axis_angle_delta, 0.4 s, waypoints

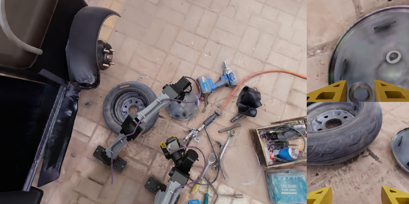R 252 -58 152, 45 75 -48, 85 -52 -2, 42. L 525 18 81, 31 -9 -94, -19 -98 3, 21. Camera 197 -24 1295, 17 12 -98, 50 -86 -1

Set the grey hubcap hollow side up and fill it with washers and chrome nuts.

right position: 0.0 0.0 0.0; rotation: 0.12 0.99 0.01 0.1; gripper: 4.3
left position: -0.5 -6.4 3.1; rotation: -0.26 -0.62 -0.74 4.5; gripper: 0.0
